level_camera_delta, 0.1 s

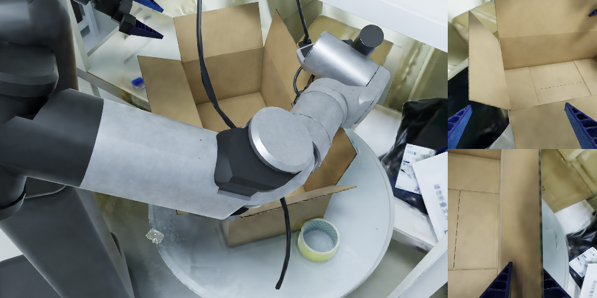R 203 720 643, 2 83 55, 93 -22 29, 26. L -146 646 840, 84 54 3, 9 -7 -99, 103. Camera 958, 0 80 60, 100 0 0

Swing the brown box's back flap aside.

R488494496498500507474 L500500500500500500500
